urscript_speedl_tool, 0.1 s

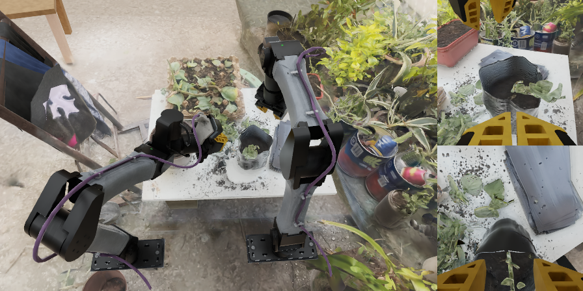R 171 653 483, 13 99 6, 80 -7 -59, 33. L 21 666 391, 91 31 29, 31 -1 -95, 0. Camera 850, 1 87 49, 100 -1 0

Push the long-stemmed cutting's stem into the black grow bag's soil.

speedl(in_tool([0.000, 0.000, 0.000, 0.00, 0.00, 0.00]), a=5) # right
rq_move(162) # right
speedl(in_tool([0.000, 0.000, 0.000, 0.00, 0.00, 0.00]), a=5) # left
rq_move(255) # left
